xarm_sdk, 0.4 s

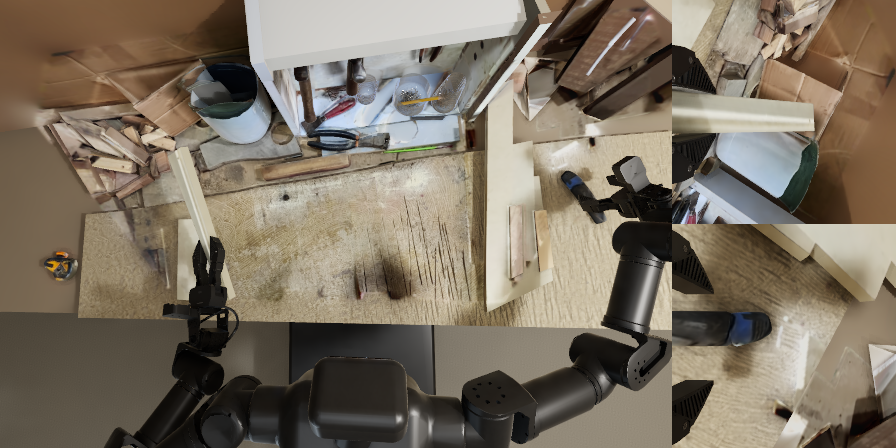R 499 -634 68, 33 12 -94, 57 -82 10, 80. L 340 400 142, 97 12 -21, 20 -88 42, 36. Camera 278 -17 1201, 11 7 -99, 1 -100 -7
right.set_servo_cartesian([498.8, -634.2, 67.7, 173.9, -19.8, 36.7])
right.set_gripper_position(634)
left.set_servo_cartesian([340.0, 399.6, 141.8, 116.5, -61.7, 73.5])
left.set_gripper_position(286)

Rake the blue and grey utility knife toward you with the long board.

right.set_servo_cartesian([498.7, -634.3, 67.7, 173.9, -19.8, 36.8])
right.set_gripper_position(633)
left.set_servo_cartesian([299.3, 324.3, 111.8, 124.7, -59.0, 54.8])
left.set_gripper_position(0)
